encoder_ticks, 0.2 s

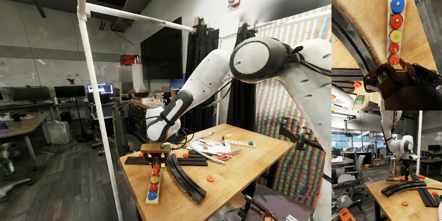R joints 4 33 6 -109 -6 142 59, 627 107 46, 0 1 -100, 71 71 0, 36. Camera 128 480 524, 72 -65 -24, -68 -73 -3
2090,2419,2119,812,1981,3666,2715,36

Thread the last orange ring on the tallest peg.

2093,2419,2116,812,1981,3666,2716,0
